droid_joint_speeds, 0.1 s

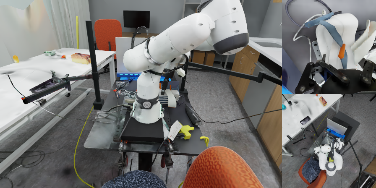R joints -137 -57 -96 -165 -70 118 -61, -102 -227 42, 18 16 -97, 17 97 19, 88. Camera 2 737 563, 4 -87 -48, -100 -5 1

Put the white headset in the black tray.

[0.06, 0.02, -0.02, 0.03, -0.03, 0.02, 0.06, 0.05]
